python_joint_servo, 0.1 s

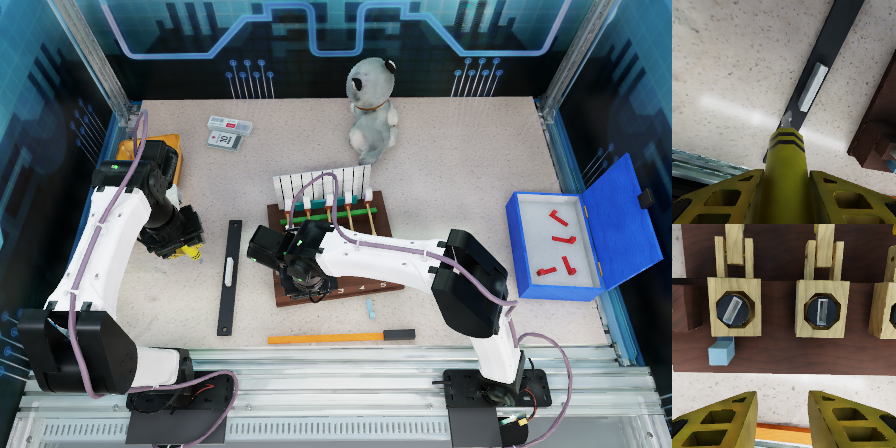R joints 67 115 92 -60 9 56, 185 59 85, 19 4 -98, 17 -99 -1, 23. L joints -2 77 71 -79 5 -26, 227 282 177, 7 -8 -99, 40 -91 10, 21. Camera -173 7 956, 50 0 -87, -1 -100 0
right.servo_j([1.162, 2.005, 1.602, -1.050, 0.160, 0.984])
right.gripper.move(0.023)
left.servo_j([-0.033, 1.345, 1.243, -1.386, 0.090, -0.457])
left.gripper.move(0.021)

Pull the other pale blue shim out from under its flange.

right.servo_j([1.175, 2.088, 1.742, -1.116, 0.172, 1.013])
right.gripper.move(0.024)
left.gripper.move(0.000)
